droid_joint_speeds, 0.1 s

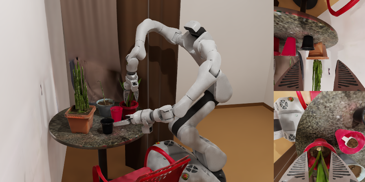R joints 68 5 -136 -84 82 -59 41, 450 -76 165, -5 -26 -96, 100 -6 -4, 74. L joints -32 68 132 -77 98 32 35, 616 220 171, 55 -75 -36, 80 59 0, 111. Camera 1030 1619 895, -33 -88 -34, -94 35 0

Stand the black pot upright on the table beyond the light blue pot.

[-0.02, 0.00, -0.02, 0.04, -0.04, 0.04, 0.08, 0.04, 0.00, 0.00, 0.00, 0.00, 0.00, 0.00, 0.00, 0.06]
